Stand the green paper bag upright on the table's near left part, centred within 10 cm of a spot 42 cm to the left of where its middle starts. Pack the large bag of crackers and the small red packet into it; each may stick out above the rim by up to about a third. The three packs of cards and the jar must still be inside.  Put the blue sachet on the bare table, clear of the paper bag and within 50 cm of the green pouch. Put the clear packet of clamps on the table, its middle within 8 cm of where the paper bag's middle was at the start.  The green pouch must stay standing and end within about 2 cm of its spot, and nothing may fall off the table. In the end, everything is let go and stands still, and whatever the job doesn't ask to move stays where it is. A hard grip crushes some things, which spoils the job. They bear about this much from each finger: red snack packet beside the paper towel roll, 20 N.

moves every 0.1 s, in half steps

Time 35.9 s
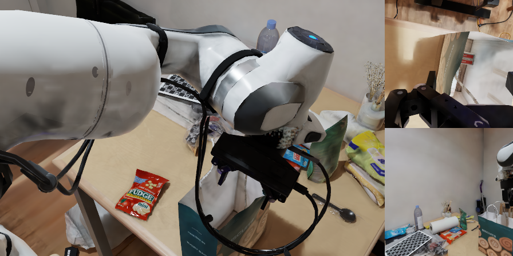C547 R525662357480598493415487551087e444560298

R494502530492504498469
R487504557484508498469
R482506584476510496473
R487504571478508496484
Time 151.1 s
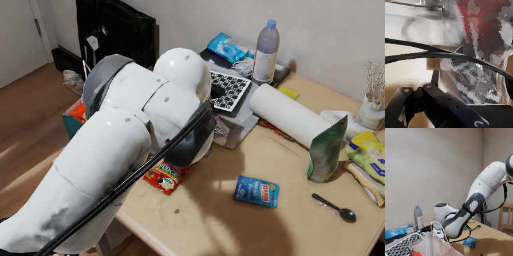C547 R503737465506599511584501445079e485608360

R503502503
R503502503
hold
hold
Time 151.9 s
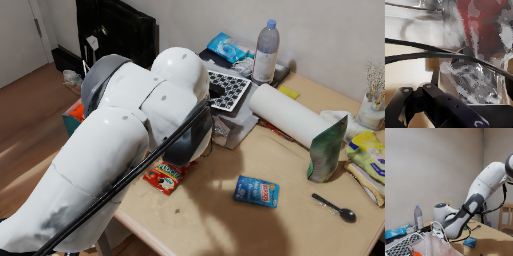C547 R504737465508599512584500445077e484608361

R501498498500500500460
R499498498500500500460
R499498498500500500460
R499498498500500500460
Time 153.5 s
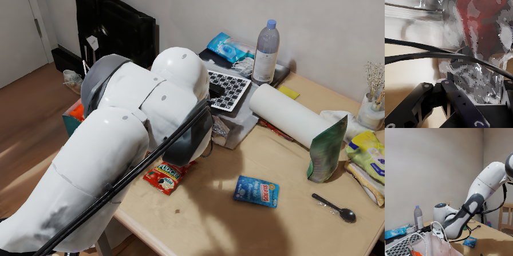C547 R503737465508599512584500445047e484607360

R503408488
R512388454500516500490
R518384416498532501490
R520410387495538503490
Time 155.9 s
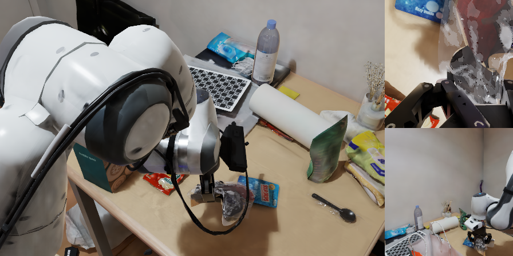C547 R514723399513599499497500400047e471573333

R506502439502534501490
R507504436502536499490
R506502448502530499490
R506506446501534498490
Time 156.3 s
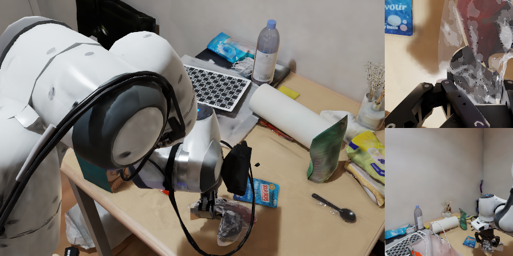C547 R515725388512599497478500402047e470571330

R506508448501536498490
R508506463501528498490
R508518479501516498490
R508526494501506498490
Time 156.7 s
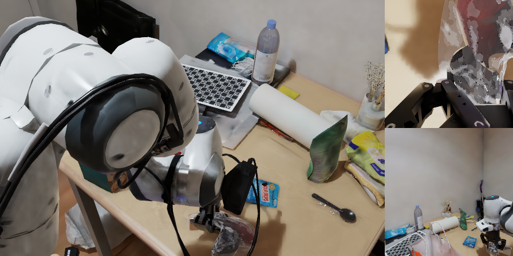C547 R515728380512599495463499407047e470571330

R507532504
R506538508
R508538510
R509530513
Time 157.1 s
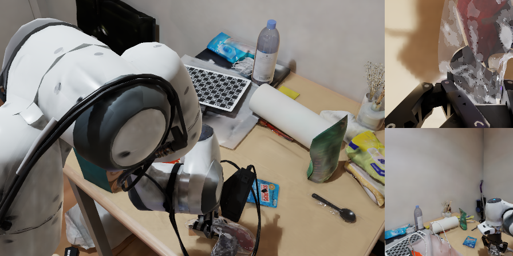C547 R514731379512599495462500407047e472572332

R512528516
R514526518
R515526521
R517528521
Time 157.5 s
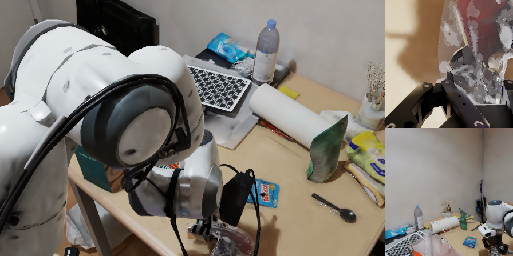C547 R514734378511599495462500407047e473574333

R517526523
R517520523
R519516524
R519512522
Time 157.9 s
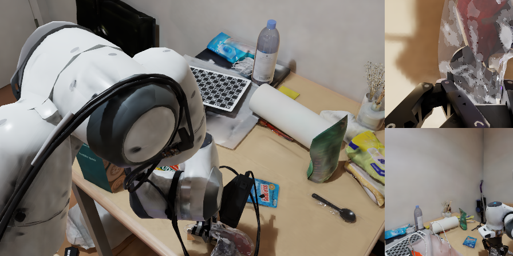C547 R514736378511599495462500408047e474575335

R519510522
R517510521
R514510518
R510508511
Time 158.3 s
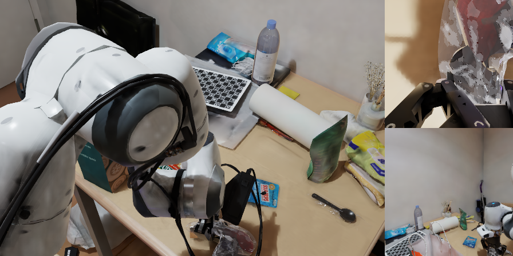C547 R515736380512599495463500407047e475576336

R505506505
hold
hold
R499496496
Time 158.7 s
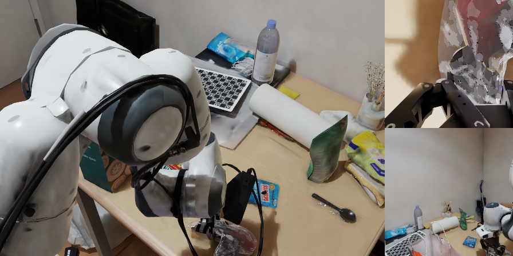C547 R516738381512599495464500407047e476577337

R499494496
R499496496
R499496498
R499496498
R499496498
R499496498
R499496498
R499496498500500500527
R499496498500500500527
R499496498500500500527
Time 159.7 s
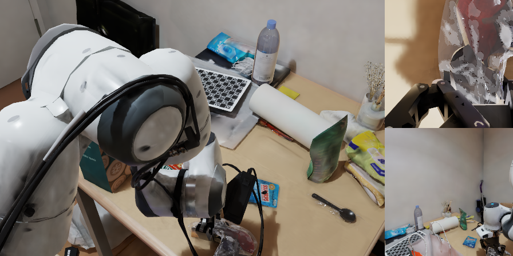C547 R516737381512599495464500407060e475577337

R497496495500500500519
R497498495500500500509
R497500495
hold
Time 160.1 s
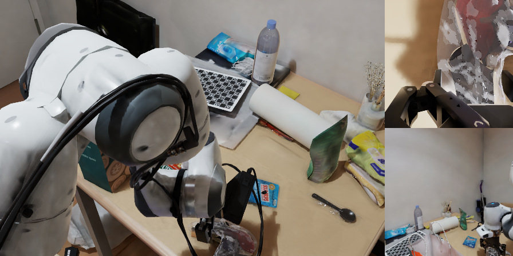C547 R516737381512599495464500407074e475577336

hold
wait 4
R497476503
R495450505
R490428506
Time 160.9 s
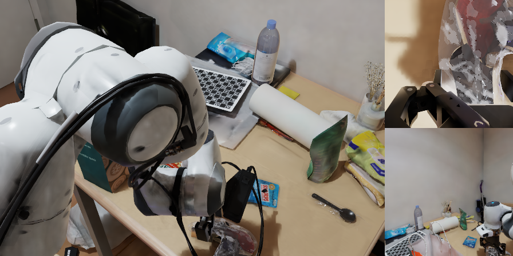C547 R516734382513599496463501407074e473575335

R487412501
R489432495504546499500
R490456489511592497500
R490480489516628496500
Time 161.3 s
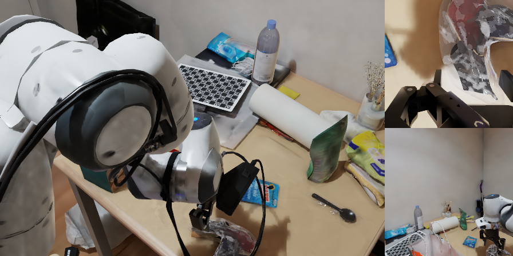C547 R516725382514599496441505420074e467570329

R489496493518646496500
R490502497519654497500
R494502500520658495500
R488498524509628496483
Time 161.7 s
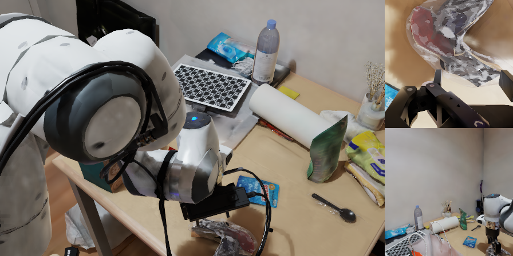C547 R515724381514599495402513484072e464569331

R479496548496596499483
R473494569487572503487
R475492586482562504500
R475498593480558505500
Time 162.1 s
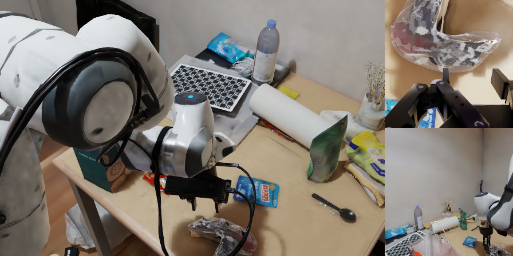C547 R510721389511598486404514523057e461570334

R475506593480556507500
R475514595480556507500
R475518595480554507500
R472518596477554508500
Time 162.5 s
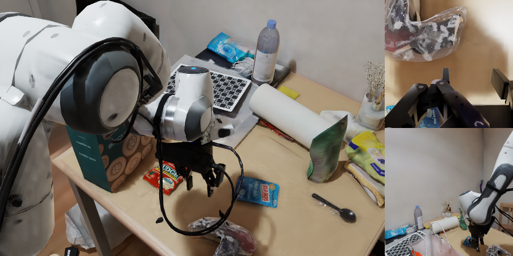C547 R506719400505597475414517547057e461574342

R470518598477554508500
R467518599478556511500
R467518601478556511500
R467520601478554511500
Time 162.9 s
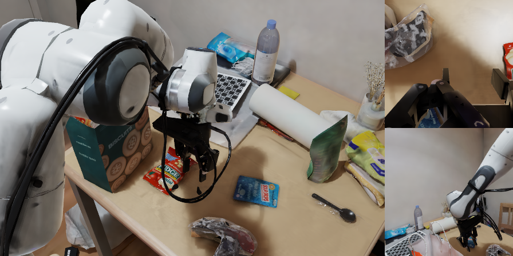C547 R502717412495594465430521568057e462581351

R467520601478554511500
R465522602478554511500
R463522602478554511500
R462522604480554511500
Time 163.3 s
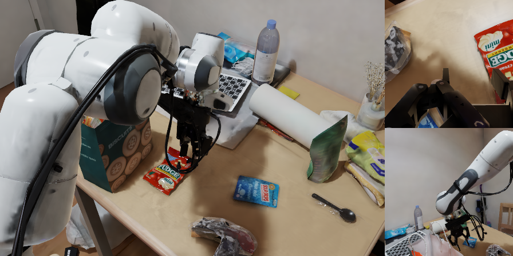C547 R498715424483590459450528582057e465591360

R462522604480554511500
R471524579487538511500
R472524575487534511500
R471522569487534511500
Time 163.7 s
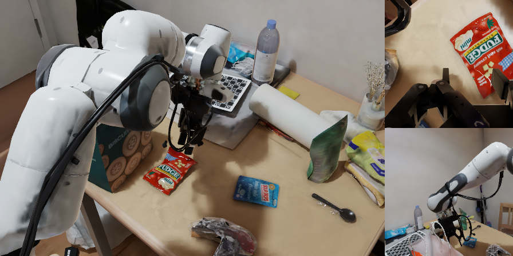C547 R495715434473587458468534589057e467601367

R470520567489534511500
R475522553493524511500
R477522548493520511500
R479522542493518511500
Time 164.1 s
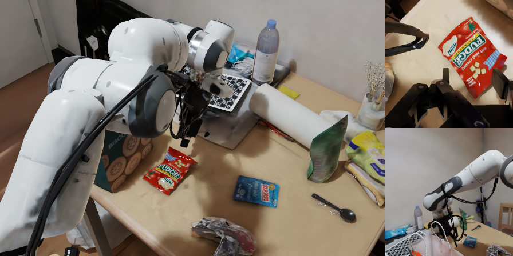C547 R493715440468585457480538590057e469609370

R477520539495518511500
R478520538497518512500
R479520534496516514500
R479520532496516514500
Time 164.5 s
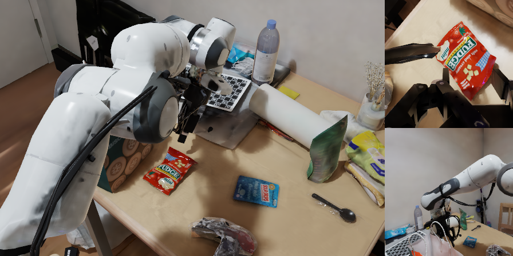C547 R492714444465583457486540590057e469614372

R481520532496516514500
R482520528499514512500
R484522523501510513500
R485520517501506513500
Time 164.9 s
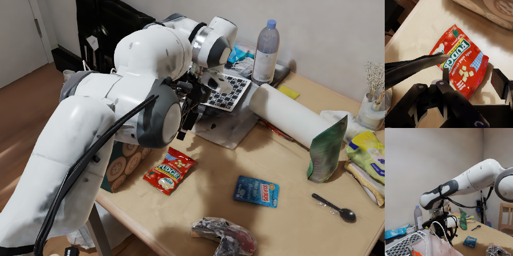C547 R491715446463583458491542590057e470619373

R484518512501504513500
R483518510501504513500
R483518508501504513500
R488518507501502511500
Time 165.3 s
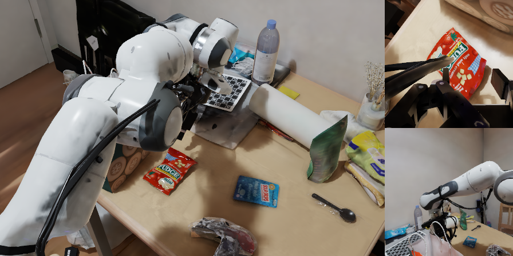C547 R490716447460582458491542590057e471621373

R492514506502502509500
R497506505
hold
R500496500
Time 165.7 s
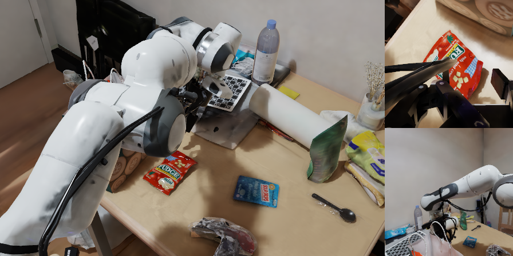C547 R490717448457580459491541591057e472624374

R498494499
R499496498
R499498496
R499498496
R499498496
R499498496
R499498496
R499498496
R498528493
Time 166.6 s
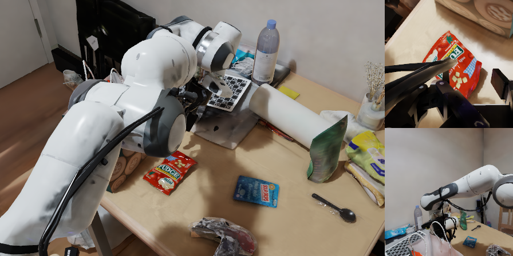C547 R489717448457580459490541591057e472625374

R496556491
R496576493501498498500
R498572499
R494570498
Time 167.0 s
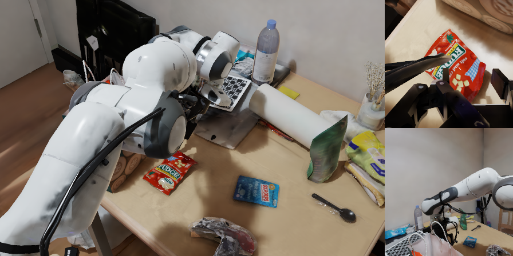C547 R488724446456579458489542590057e472626374

R492560498
R491552495
R491544495
R493536496
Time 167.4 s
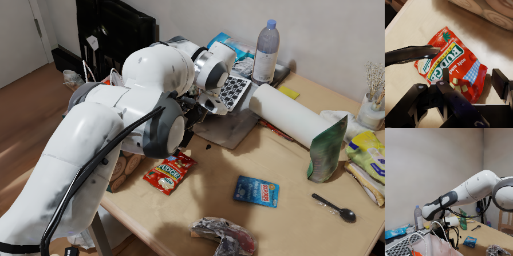C547 R486731444456579458489542590057e472626375

R495530497
R496524499
R494520498
R494518498
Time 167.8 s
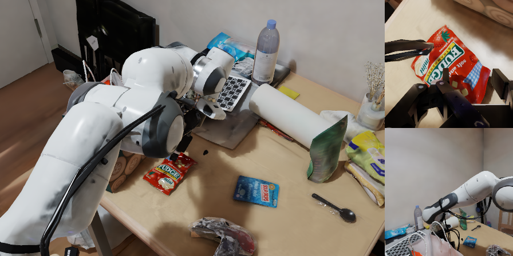C547 R485734443457579457489542590057e471626375

R494518498
R496512501
R497508503
R498506506
